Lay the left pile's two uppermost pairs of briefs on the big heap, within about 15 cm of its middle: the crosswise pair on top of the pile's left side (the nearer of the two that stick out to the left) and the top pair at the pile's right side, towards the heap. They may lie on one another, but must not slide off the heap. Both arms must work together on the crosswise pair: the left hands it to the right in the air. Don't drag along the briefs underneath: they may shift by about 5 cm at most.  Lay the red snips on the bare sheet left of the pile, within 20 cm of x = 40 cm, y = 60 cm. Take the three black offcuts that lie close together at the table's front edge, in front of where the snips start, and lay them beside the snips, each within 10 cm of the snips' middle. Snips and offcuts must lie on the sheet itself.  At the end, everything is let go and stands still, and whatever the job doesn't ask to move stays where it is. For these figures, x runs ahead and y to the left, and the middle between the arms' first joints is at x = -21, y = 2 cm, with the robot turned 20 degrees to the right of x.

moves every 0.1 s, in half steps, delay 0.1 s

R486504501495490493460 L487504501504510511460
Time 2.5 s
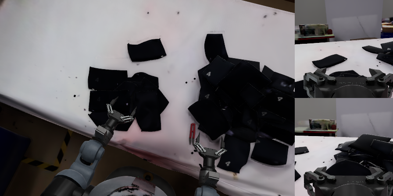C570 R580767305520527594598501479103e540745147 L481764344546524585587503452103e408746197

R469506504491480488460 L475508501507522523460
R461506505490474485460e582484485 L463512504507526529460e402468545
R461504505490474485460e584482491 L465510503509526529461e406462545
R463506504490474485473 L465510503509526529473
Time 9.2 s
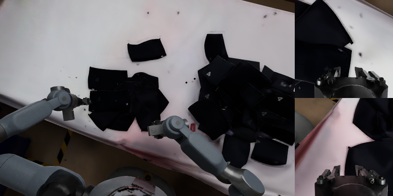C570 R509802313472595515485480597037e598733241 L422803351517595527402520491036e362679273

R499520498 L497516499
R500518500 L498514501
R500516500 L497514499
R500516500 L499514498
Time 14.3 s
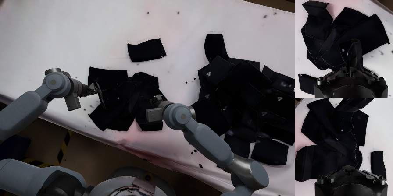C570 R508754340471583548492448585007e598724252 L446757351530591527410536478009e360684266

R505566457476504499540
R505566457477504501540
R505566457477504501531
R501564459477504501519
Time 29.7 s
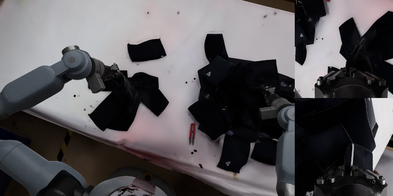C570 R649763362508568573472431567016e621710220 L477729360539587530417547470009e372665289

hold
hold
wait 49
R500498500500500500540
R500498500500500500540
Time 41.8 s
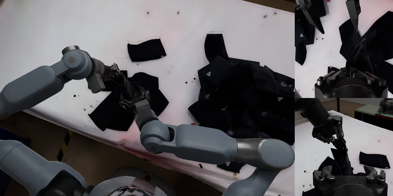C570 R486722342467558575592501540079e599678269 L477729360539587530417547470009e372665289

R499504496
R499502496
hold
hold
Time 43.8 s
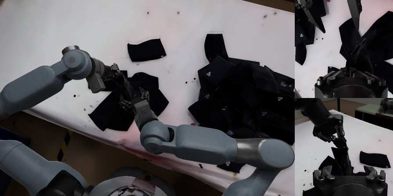C570 R485722341467558574592501540079e599678269 L477729360539587530417547470009e372665289

hold
hold
R490522519
R480544536
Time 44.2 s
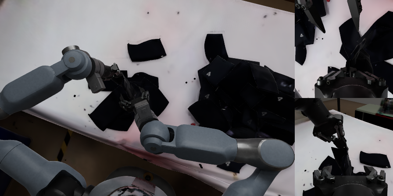C570 R484723342466558575591501541079e598679269 L477729360539587530417547470009e372665289

R483544533
R484534536
R483530543
R485532543
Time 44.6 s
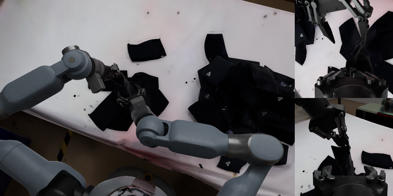C570 R480732349466558574591501541079e594683273 L477729360539587530417547470009e372665289

R493518526
R494512522
R492512523
R492516523
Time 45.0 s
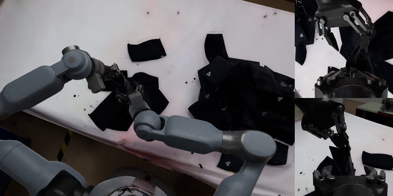C570 R479735354467558574591501540079e591685275 L477729360539587530417547470009e372665289

R492512518
R493508516
R495508515
R497508514
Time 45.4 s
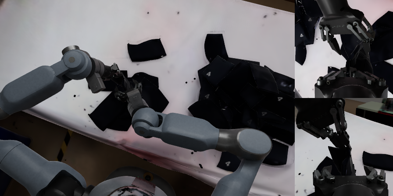C570 R477737357467558574591501540079e589686276 L477729360539587530417547470009e372665289

R494508513
R494506513e491516504
R497504508e494514502
R500498504
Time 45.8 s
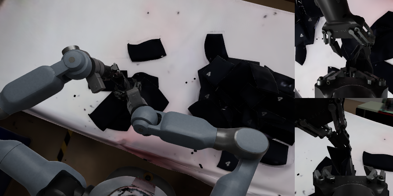C570 R477740359467558574592501540079e588687277 L477729360539587530417547470009e372665289

R497494503
R497494503
R499496503
R499496503
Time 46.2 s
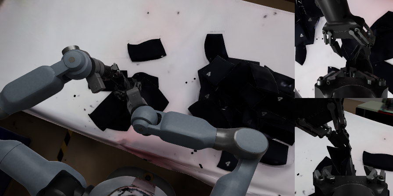C570 R477739359467558574592501540079e588688277 L477729360539587530417547470009e372665289

R499496503
hold
hold
hold
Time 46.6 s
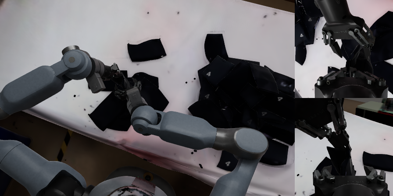C570 R477739359467558574592501540079e588688277 L477729360539587530417547470009e372665289

hold
hold
R500500500500500500460
R500500500500500500460
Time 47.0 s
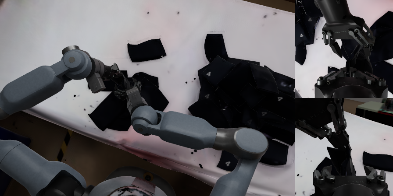C570 R477739359467558574592501540070e588688277 L477729360539587530417547470009e372665289

R500500500500500500460
R500500500500500500460
R500500500500500500461
R500500500500500500473
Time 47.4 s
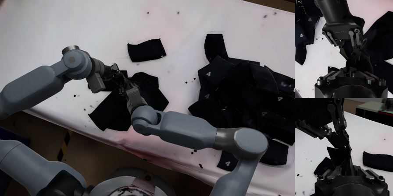C570 R476739359467558574592501540010e588688277 L477729360539587530417547470009e372665289

R500500500500500500490
R502500499500500500491
R502500499500500500491
hold
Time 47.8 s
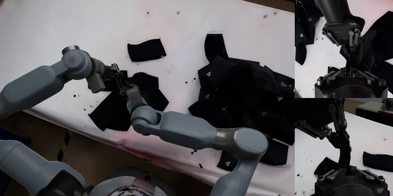C570 R476739359467558574592501540010e588688277 L477729360539587530417547470009e372665289

hold
hold
hold
hold
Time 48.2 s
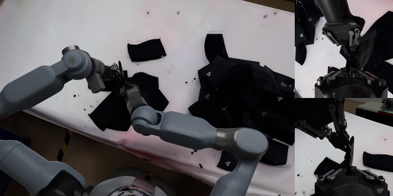C570 R476739359467558574592501540010e588688277 L477729360539587530417547470009e372665289

hold
hold
hold
hold
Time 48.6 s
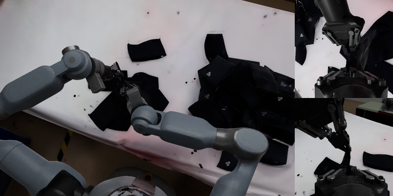C570 R477739359467558574592501540010e588688277 L477729360539587530417547470009e372665289

L500498500500500500539
L500498500500500500539
L500496500500500500533
L500496500500500500513
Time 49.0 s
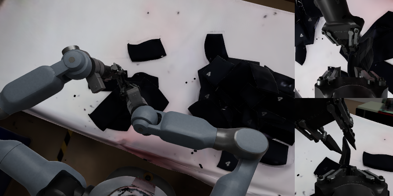C570 R477739359467558574592501540010e588688277 L477729360538587530417547470044e371665288

L482472488
L465448475
L459434473
L459436471
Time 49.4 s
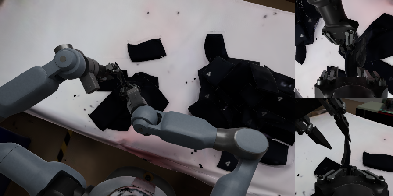C570 R477739359467558574592501540010e588688277 L471720356538588529416546470047e369667285

L476462484
L496486495
hold
hold
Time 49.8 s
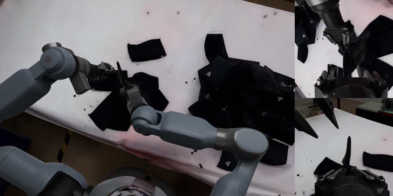C570 R477739359467558574592501540010e588688277 L468715354538587530417547470047e367669282

hold
hold
hold
hold
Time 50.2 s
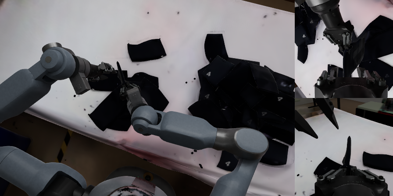C570 R477739359467558574592501540010e588688277 L468715354538587530417547471047e367669282

hold
R533494528501510497491e506496498
R627478594503534497491e524492484
R760452664507564497491e553486464
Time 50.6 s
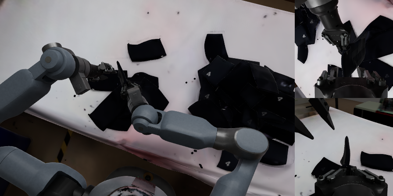C570 R485738366474558577595500532010e590687275 L468715354538587530417547471047e367670281

R702462620507548497491e540488471
R760450610507558497491e546486465
R881428606508582499491e561482448
R813438579508566499491e552484456
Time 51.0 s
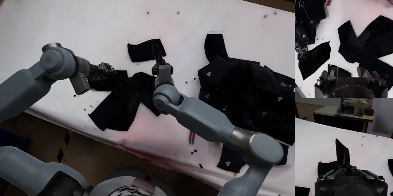C570 R547726392515553583599497484010e599685268 L468715354538587530417547471047e367670281

R800442526504562500491e543486457
R845438487503572503491e547486449
R782446484505558502491e539488457
R698464467503542503491e524492469
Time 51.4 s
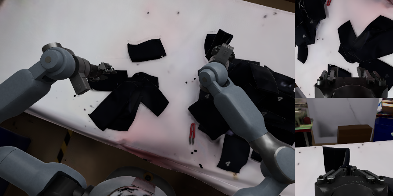C570 R608714393549551571583499444010e609682259 L468715354538587530417547471047e367670281

R634480469501530504491e515494479
R606482474503522501491e514496482
R523494493
hold
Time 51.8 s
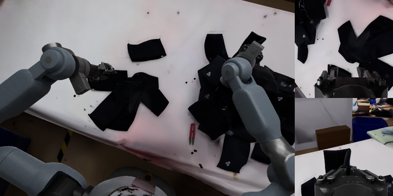C570 R625712388557551565575501434010e612681255 L468715354538587530417547471047e367670281

hold
hold
hold
hold
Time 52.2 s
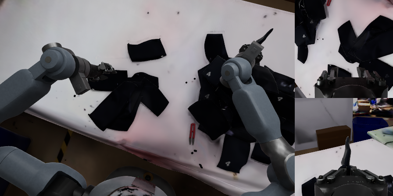C570 R625712388557551565575501434010e612681255 L468715354538587530417547471047e367670281

hold
hold
R498510501501500504491e501508497
R493538505503496514491e505526491
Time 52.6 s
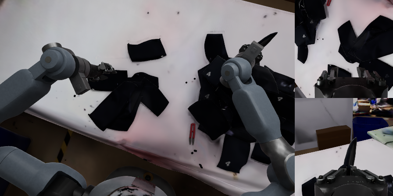C570 R624712389556551565575502433010e612683254 L468715354538587530417547471047e367670281

R490576506504492526491e509552479
R494606502508492538491e513574467
R497622499513492544491e514590454
R511640483513496549491e512602437
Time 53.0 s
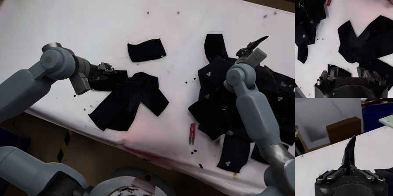C570 R621730391538557573576526440010e614695248 L468715354538587530417547471047e367670281

R526626473520500550491e509604424
R549606459525504548491e507598409
R574598441526508544491e503590398
R592578427527512537491e500578395
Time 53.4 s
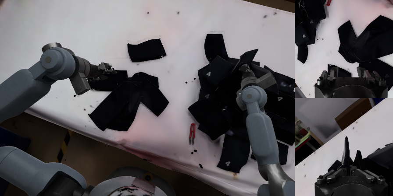C570 R628750385518552584561561449009e615714231 L468715354538587530417547471047e367670281

R608564415528514528491e497562394
R610560403523516521491e494548397
R601536407523514515491e492534409
R589510420520512507491e494520425
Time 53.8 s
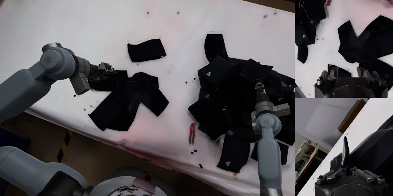C570 R649758368519537591545579459010e614725212 L468715354538587530417547471047e367670281

R571510434514510503491e495512444
R542502460509506501491e498506467
R517504483e499502486
R503500497
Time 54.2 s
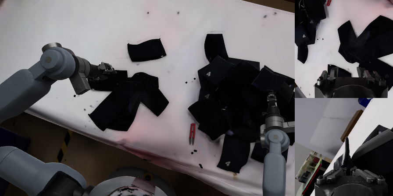C570 R658760359523531592542582462010e614727203 L468715354538587530417547471047e367670281

hold
hold
hold
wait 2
R502498499500500500537
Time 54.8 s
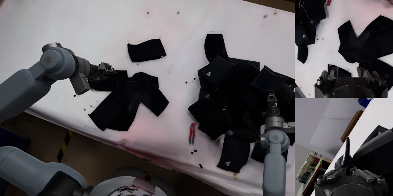C570 R658760359523531592542582462010e614727203 L468715354538587530417547471047e367670281

R502498499500500500537
R500496500500500500530
R500496500500500500512
R493486472
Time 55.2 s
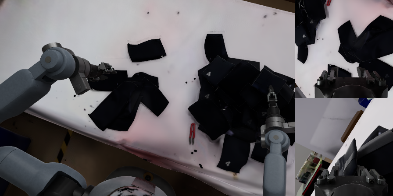C570 R658759359523530592543582462045e614726201 L468715354538587530417547470047e367670281

R488476447
R486476448
R478468444
R475460430
